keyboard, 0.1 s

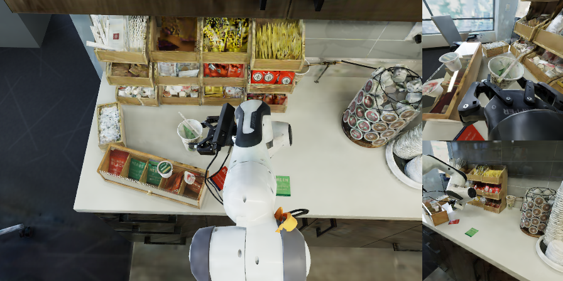R -56 1006 527, -87 44 22, 25 1 97, 76. Camera 1112, 1 89 45, 100 -1 0

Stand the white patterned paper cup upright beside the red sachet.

> d12 r2 s4 x1
